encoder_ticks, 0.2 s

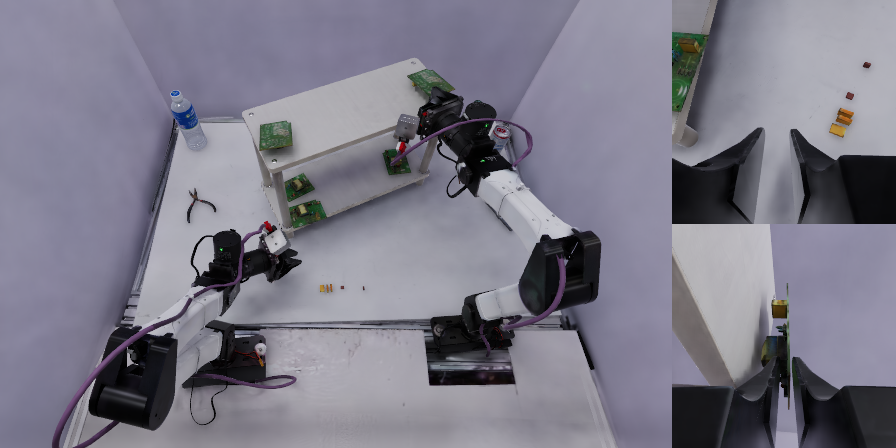R joints 8 79 61 13 -13 -89, 458 -233 359, 93 36 -6, 6 0 100, 9. L joints -19 56 10 20 47 21, 201 117 96, 36 -88 -30, -93 -37 -1, 19. Camera -204 70 941, 50 -7 -86, -10 -99 1
2141,2943,2747,2201,1898,1039,9,1831,2688,2163,2272,2580,2282,19

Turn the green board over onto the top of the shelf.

2144,2942,2750,2223,1919,1032,0,1832,2693,2155,2272,2594,2283,18
